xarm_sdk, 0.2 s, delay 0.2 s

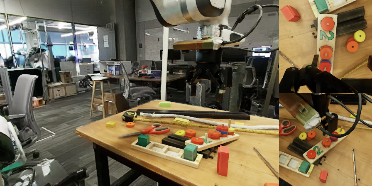R 567 -30 153, -11 0 -99, 12 99 -1, 81. Camera 63 -305 298, 63 74 -22, 76 -65 -3
arm.set_servo_cartesian([567.5, -29.6, 153.0, -179.5, -6.3, 173.1])
arm.set_gripper_position(850)

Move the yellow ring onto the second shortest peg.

arm.set_servo_cartesian([602.0, -36.0, 145.3, -179.9, -5.9, 171.4])
